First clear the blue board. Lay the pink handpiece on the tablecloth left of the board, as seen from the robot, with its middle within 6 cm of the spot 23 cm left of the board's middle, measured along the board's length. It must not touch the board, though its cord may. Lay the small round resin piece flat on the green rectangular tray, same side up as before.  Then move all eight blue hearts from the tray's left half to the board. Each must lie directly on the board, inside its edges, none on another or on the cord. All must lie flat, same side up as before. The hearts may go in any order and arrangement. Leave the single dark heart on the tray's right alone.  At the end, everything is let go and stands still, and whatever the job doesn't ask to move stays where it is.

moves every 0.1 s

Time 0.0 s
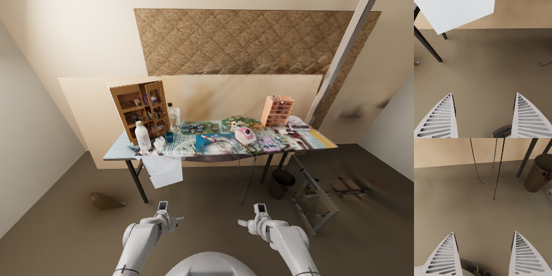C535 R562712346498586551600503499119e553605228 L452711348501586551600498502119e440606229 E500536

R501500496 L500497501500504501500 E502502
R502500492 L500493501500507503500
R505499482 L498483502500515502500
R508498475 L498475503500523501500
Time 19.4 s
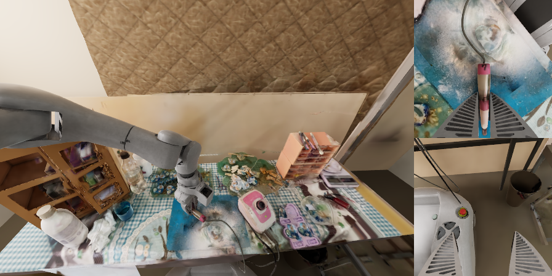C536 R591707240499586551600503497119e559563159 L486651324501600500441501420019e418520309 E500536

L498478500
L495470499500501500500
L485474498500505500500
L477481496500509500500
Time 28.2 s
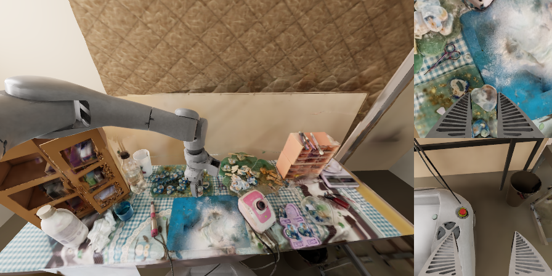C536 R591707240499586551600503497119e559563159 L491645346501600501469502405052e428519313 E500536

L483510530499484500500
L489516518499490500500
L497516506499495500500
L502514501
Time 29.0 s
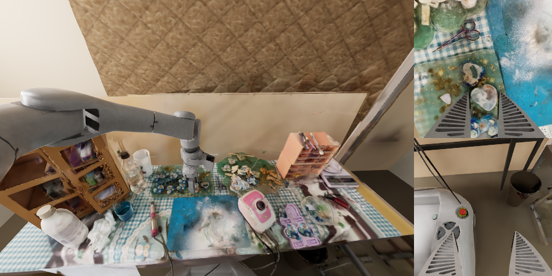C536 R591707240499586551600503497119e559563159 L487652353501600501481501402059e429523314 E500536

L501501499
L501501499
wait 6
L500496500
L500492500
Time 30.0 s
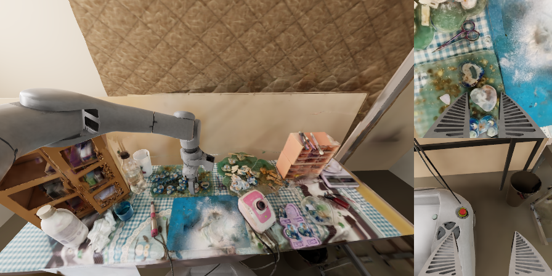C536 R591707240499586551600503497119e559563159 L487652353501600501481501402061e429523314 E500536

L498485500
L496481499
L485485499500498500493
L474491498500497500493
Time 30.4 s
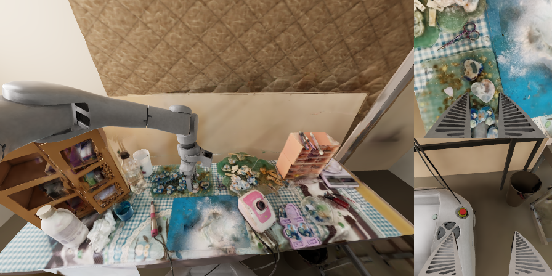C536 R591707240499586551600503497119e559563159 L484646352501600501483501401055e425520312 E500536

L459497496499496501500
L449499495499495501500
L451501497500495500500
L457503498501496500500
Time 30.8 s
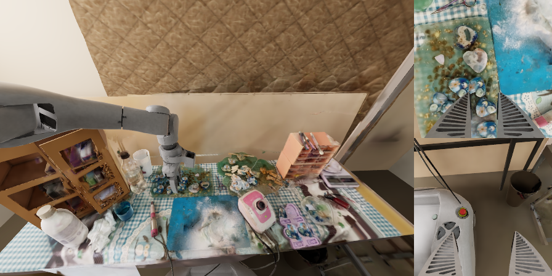C536 R591707240499586551600503497119e558563159 L467647350500600499489499401053e414518307 E500536

L470504499
L482502501501499500500
L492501502
L497500503
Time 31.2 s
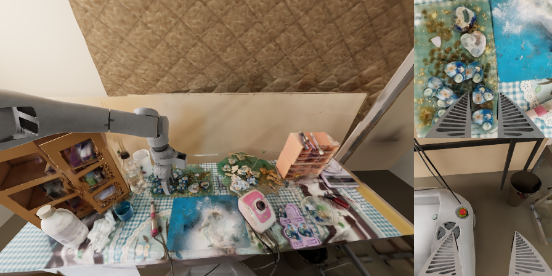C536 R591707240499586551600503497119e558563159 L458648350500600500493500400053e408518303 E500536

L500499503
L500499502
L500500502
L499500502
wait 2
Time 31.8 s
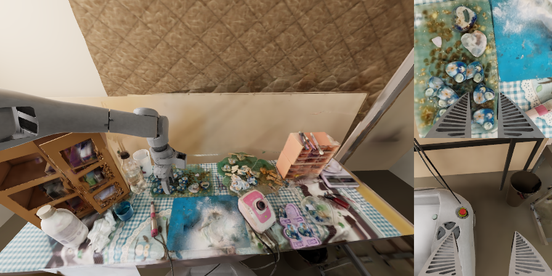C536 R591707240499586551600503497119e558563159 L458648350500600500492500400053e408518303 E500536

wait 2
L500502500
L500503501
L500506501
L500509500
L500510499
L500509499
